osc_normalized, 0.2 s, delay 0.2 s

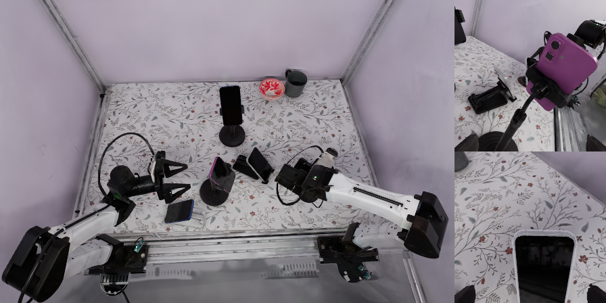R 231 -293 151, 62 -45 -65, -62 -79 -4, 94. L 208 147 200, 19 -98 -3, -89 -18 41, 94. Camera -107 32 971, 46 -3 -89, -4 -100 1

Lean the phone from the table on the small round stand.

[-0.016, 0.007, 0.029, 0.000, 0.000, 0.000, -1.00, 0.000, 0.000, 0.000, 0.000, 0.000, 0.000, -1.00]
